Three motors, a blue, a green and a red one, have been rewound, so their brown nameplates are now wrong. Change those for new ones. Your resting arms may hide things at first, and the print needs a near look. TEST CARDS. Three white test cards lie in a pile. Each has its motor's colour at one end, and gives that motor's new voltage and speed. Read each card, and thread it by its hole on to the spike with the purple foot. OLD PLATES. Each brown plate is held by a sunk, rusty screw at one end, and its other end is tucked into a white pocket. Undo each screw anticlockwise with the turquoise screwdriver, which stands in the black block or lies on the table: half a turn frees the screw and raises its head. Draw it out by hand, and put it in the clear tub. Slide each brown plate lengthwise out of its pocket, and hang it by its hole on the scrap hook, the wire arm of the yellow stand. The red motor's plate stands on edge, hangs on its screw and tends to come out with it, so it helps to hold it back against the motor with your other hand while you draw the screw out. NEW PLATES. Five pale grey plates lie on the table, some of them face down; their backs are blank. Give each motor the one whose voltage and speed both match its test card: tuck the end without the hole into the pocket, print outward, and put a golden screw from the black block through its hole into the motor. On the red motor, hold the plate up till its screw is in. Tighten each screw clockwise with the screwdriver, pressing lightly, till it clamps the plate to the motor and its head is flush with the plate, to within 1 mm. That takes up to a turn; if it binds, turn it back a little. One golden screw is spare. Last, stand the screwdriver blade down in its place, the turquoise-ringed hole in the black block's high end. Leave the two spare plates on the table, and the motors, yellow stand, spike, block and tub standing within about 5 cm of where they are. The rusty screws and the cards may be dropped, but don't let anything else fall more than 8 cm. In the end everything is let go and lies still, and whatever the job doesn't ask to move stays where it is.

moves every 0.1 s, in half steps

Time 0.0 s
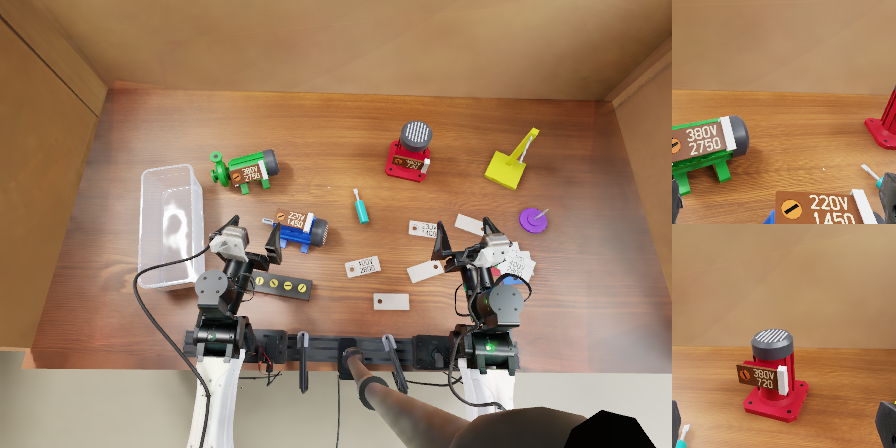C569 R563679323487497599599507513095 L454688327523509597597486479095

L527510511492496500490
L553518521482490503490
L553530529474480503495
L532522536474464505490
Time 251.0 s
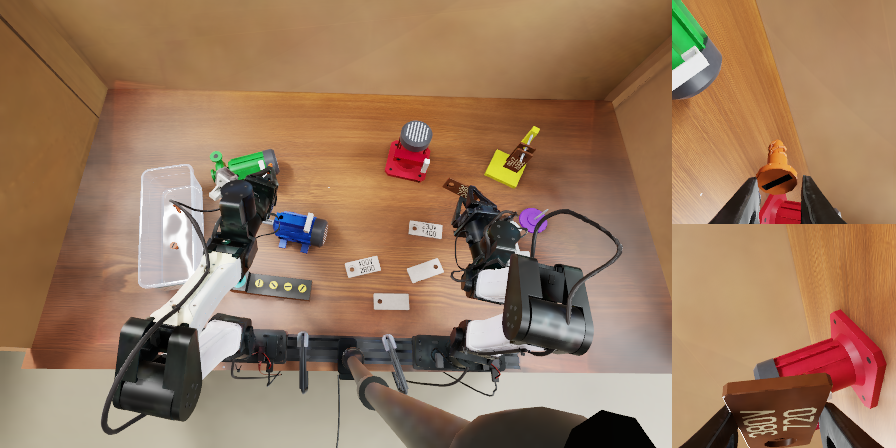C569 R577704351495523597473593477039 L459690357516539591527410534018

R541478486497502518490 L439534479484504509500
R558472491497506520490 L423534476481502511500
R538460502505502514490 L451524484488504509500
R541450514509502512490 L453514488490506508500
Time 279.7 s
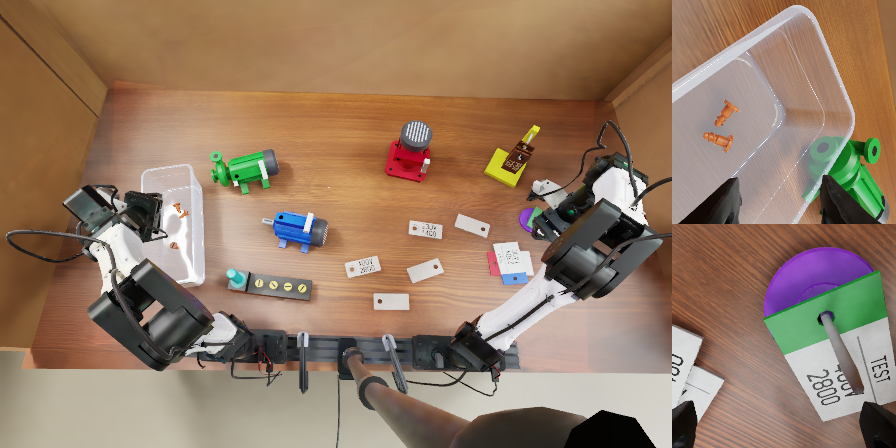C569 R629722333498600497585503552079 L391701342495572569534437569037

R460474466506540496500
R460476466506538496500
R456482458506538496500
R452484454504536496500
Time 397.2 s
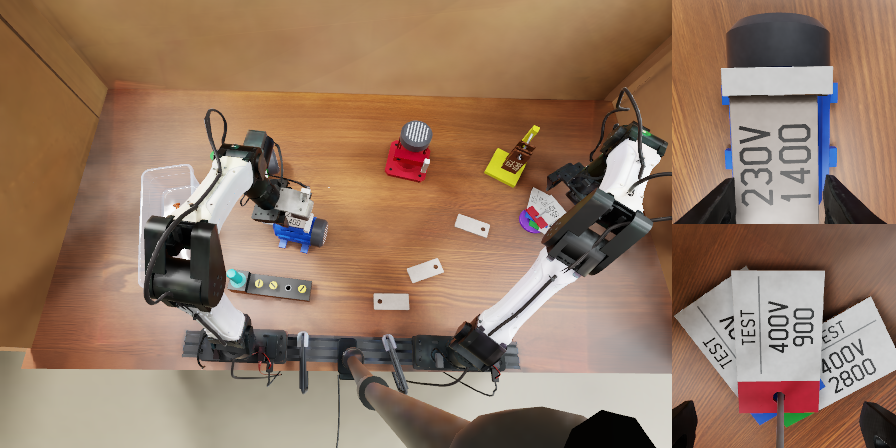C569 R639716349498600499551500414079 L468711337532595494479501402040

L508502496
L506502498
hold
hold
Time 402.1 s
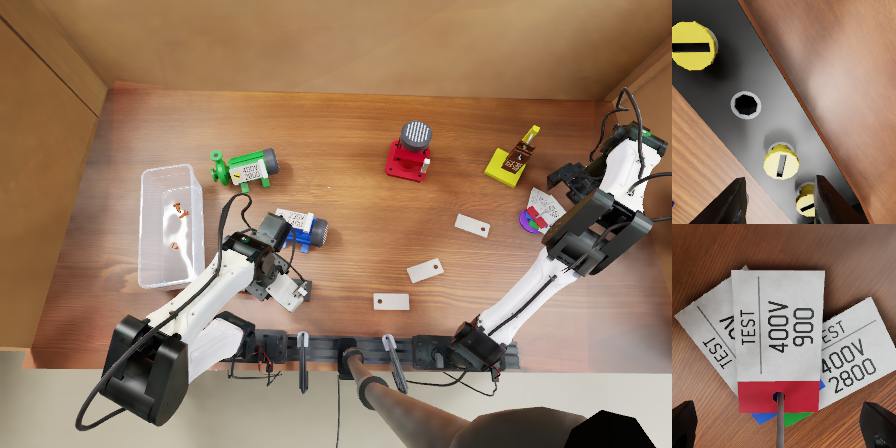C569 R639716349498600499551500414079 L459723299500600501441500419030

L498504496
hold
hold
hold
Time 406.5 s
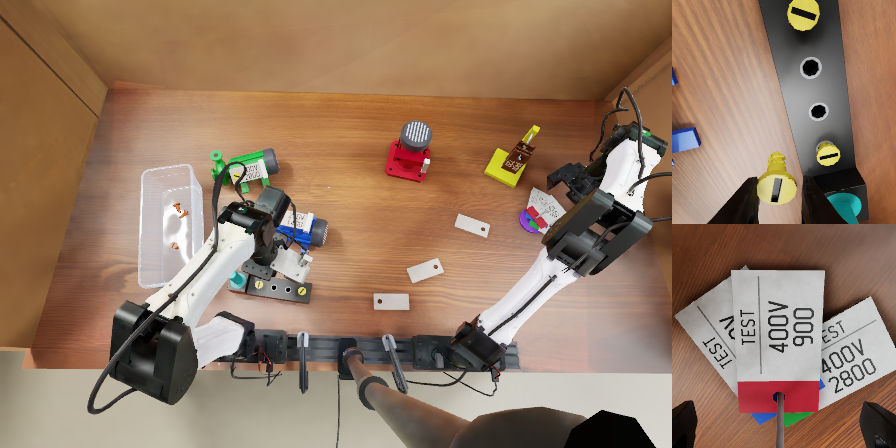C569 R639716349498600499551500414079 L460711307500600497469497405019

L501456556508442502500
L501456556508442502500
L501456556508442502500
L501456556506442502500
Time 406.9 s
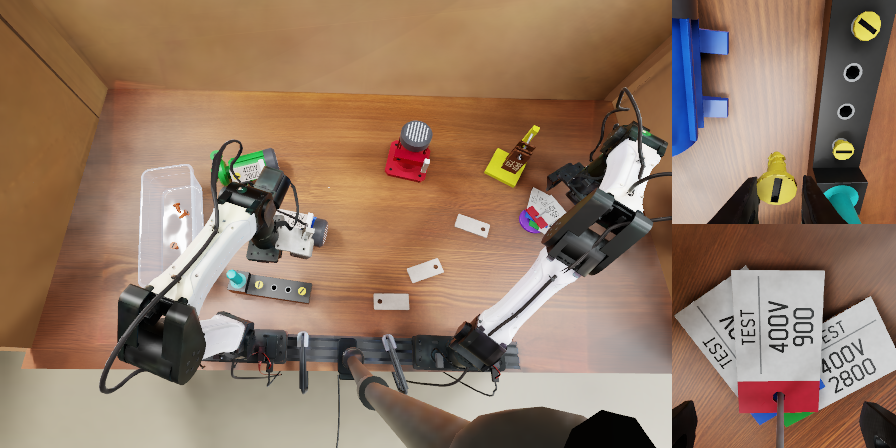C569 R639716349498600499551500414079 L461706314500600497495497400019

L501456556506442502500
L501456558508442502500
L501456558508442502500
L499460556508442502500
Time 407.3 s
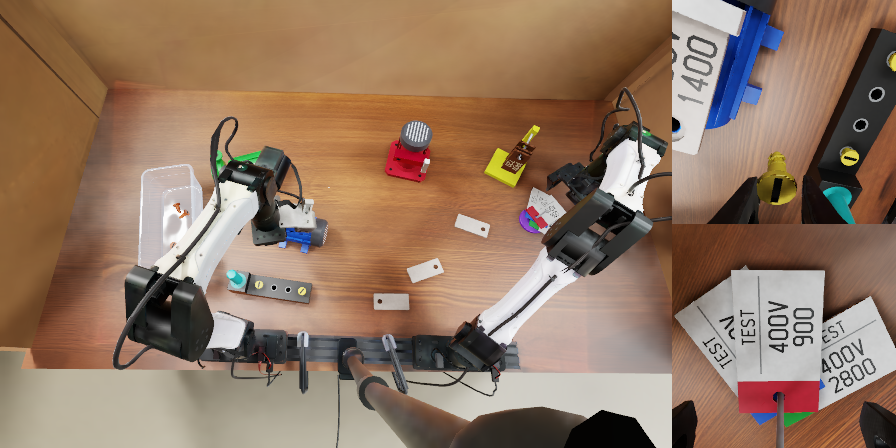C569 R639716349498600499551500414079 L462701322501600497521497402019

L499462556508442502500
L499468554506442502500
L499470556506442504500
L499480556508442504500
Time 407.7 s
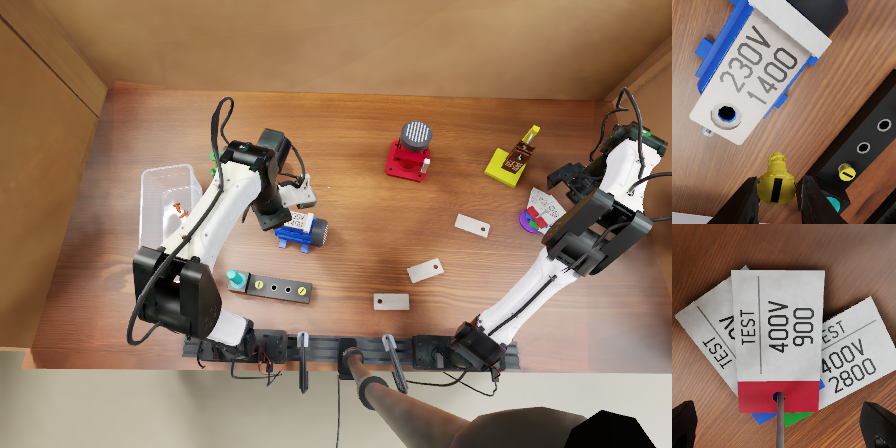C569 R639716349498600499551500414079 L463699330501600497546497411019

L499488556508444502500
L496490544508458502500
L496496536508466504500
L496500532510474504500
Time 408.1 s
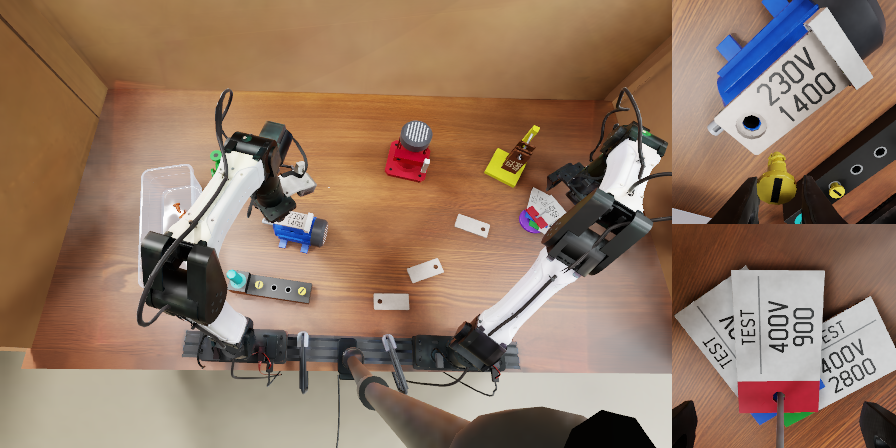C569 R639716349498600499551500414079 L463700334501600496562496422019

L496502532510476504500
L495500526508482504500
L493502520508488504500
L493504518508492504500
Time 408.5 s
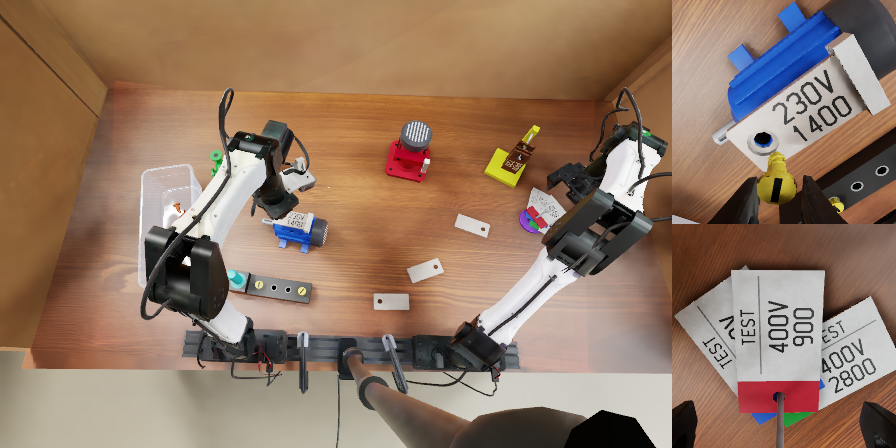C569 R639716349498600499551500414079 L464702336502600498567498426019

L491508512506494504500
L488512507504494504500
L488512505502494506500
L490508504502494506500
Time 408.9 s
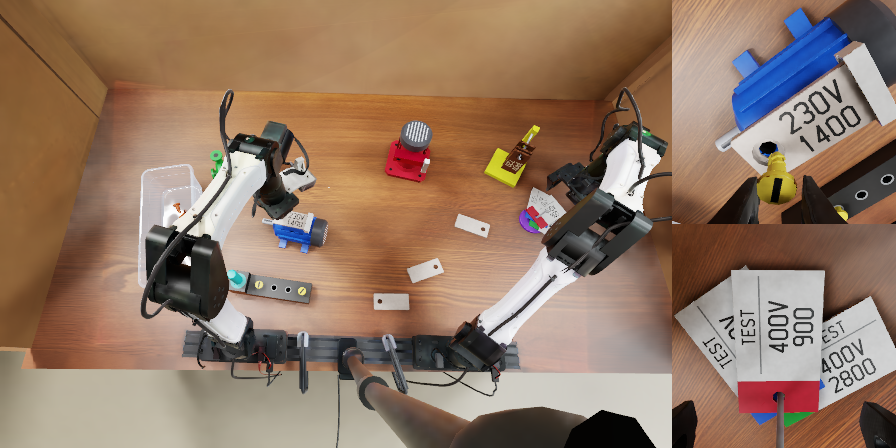C569 R639716349498600499551500414079 L464703337502600499568498426019

L490504504502496506500
L490502504502496506500
L490500504502496506500
L490500504502496506500
L490500504504496504500
L490500504504496504500
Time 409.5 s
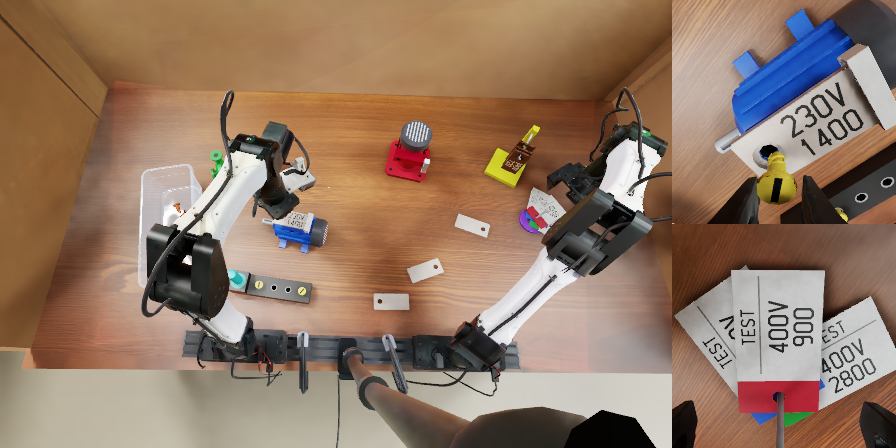C569 R639716349498600499551500414079 L464704337502600499569498427019

L490498502
L492496502
L496496502
L498496502
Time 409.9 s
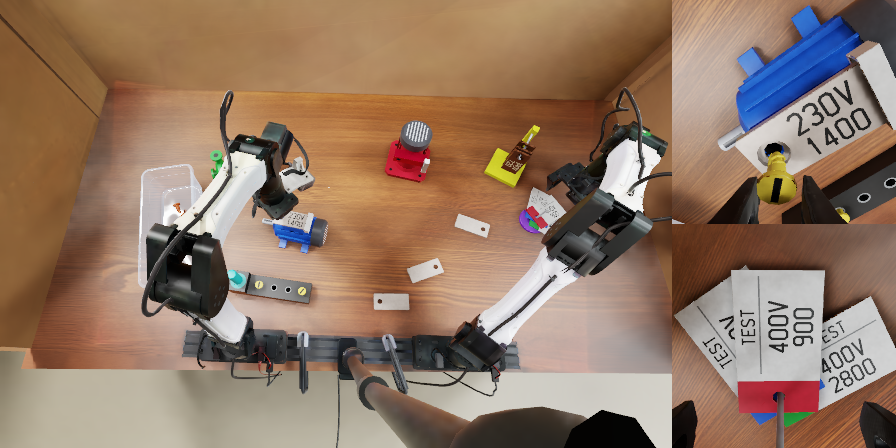C569 R639716349498600499551500414079 L463704337501600500569499428019

L498496500
L500496500
L500496500
L500494500
L500494500
L500496500
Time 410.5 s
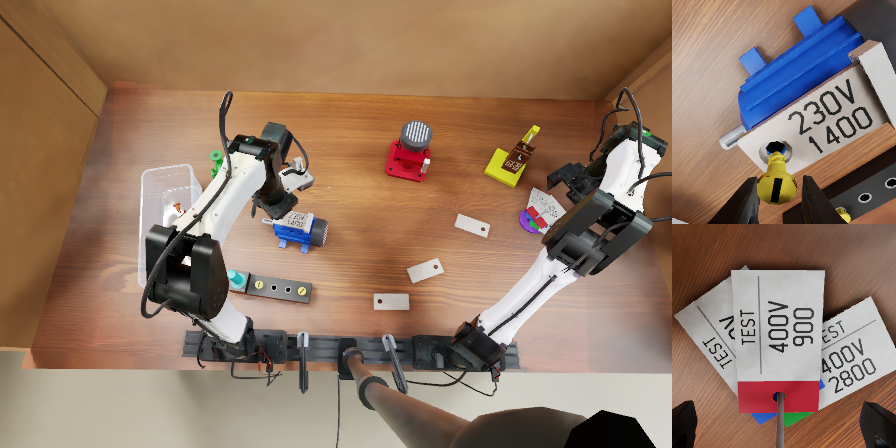C569 R639716349498600499551500414079 L463704337501600500570500428019

hold
hold
hold
L502504500
L500506500
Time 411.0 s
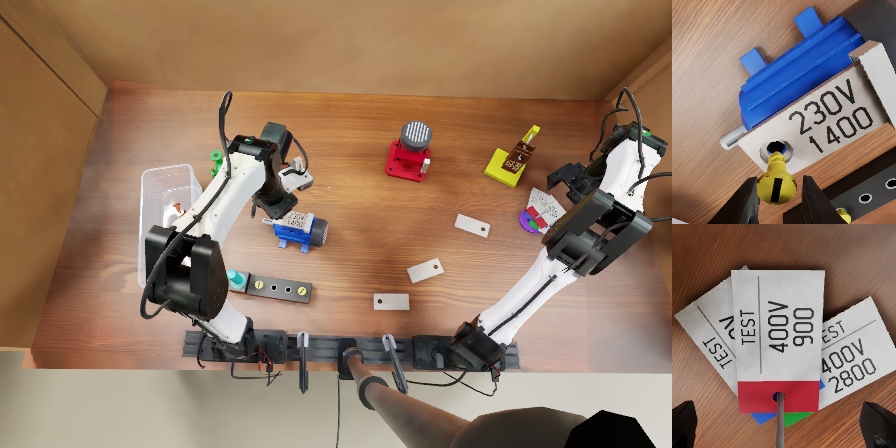C569 R639716349498600499551500414079 L463704337501600501570500428019

L500508500498502502500
L500510500
L500512500
L500514500
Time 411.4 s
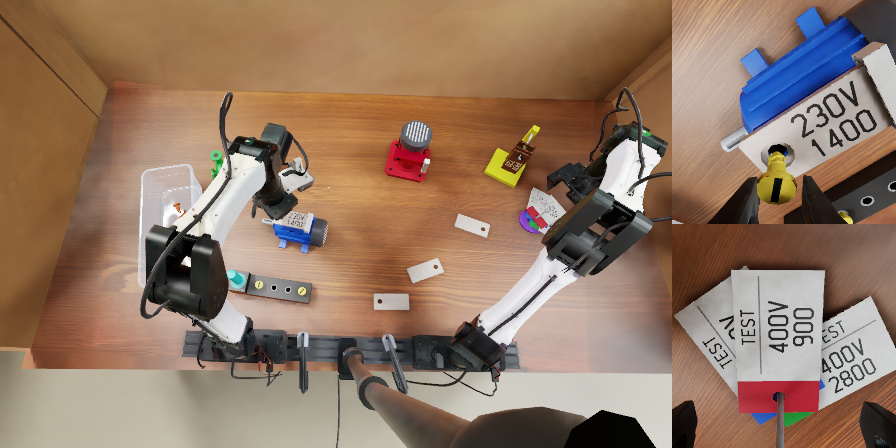C569 R639716349498600499551500414079 L463705338501600501570500428019

L500514500
L500516500
L500514498
L500512498
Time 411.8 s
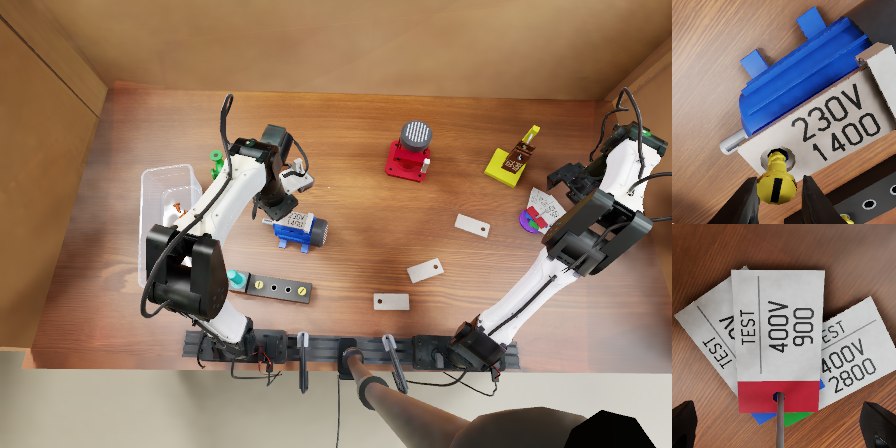C569 R639716349498600499551500414079 L463706338501600501570501428019

L500510498
L500508500
L500508500
L500508500
L500508500
L500508500
L500508500
L500506500
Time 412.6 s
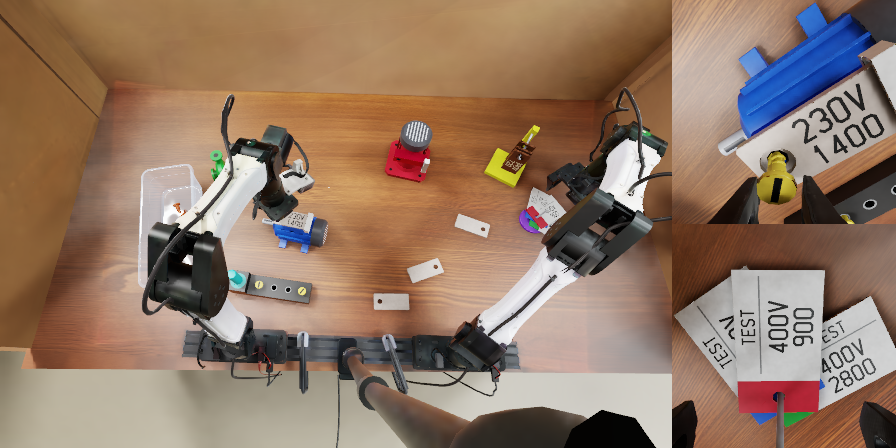C569 R639716349498600499551500414079 L463707337500600500570500428019

hold
hold
hold
L502504500500514500500
L502508500500530500500
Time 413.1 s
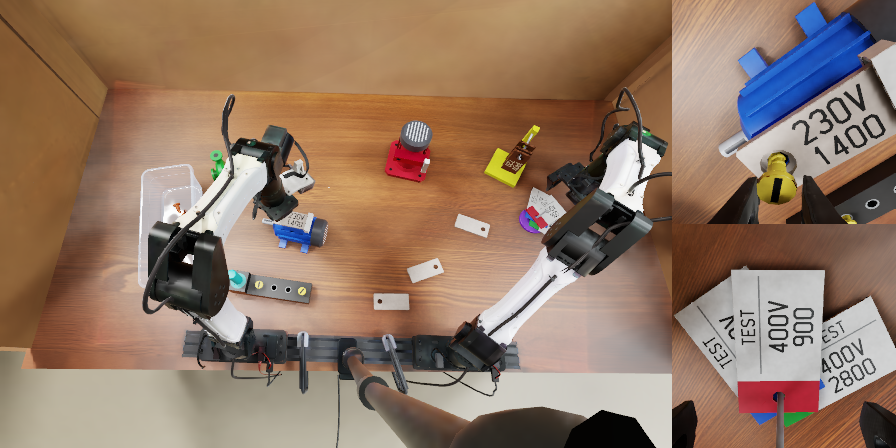C569 R639716349498600499551500414079 L463707338500600500568500427019

L502510500500510500500
L502512500500484498500
L500512498500496500500
L500512498500516500500
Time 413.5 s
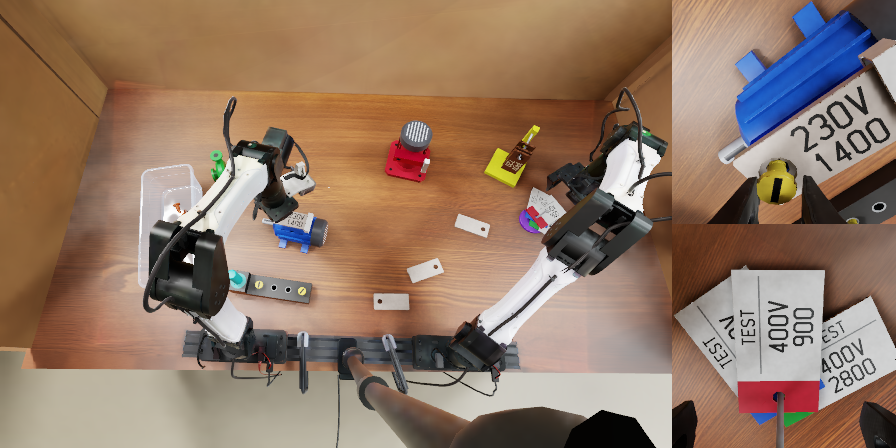C569 R639716349498600499551500414079 L463709338500600501565500424019

L500512498498504500500
L500512498498486500500
L502510498500480500500
L502506498500484500500
